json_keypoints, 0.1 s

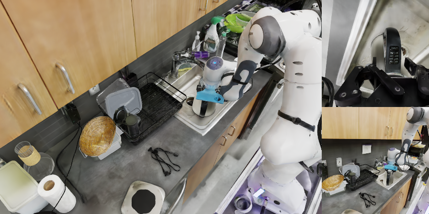R 455 -300 99, 11 -30 -95, 91 41 -2, 66. Camera 86 558 1052, 42 -50 -76, -76 -64 0
{"arm": {"points": [441.6, -264.4, 212.3, 415.3, -317.6, 99.6, 493.9, -282.8, 97.5]}}

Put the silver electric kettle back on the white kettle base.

{"arm": {"points": [455.3, -264.2, 219.7, 432.6, -319.5, 107.2, 510.5, -284.3, 106.7]}}
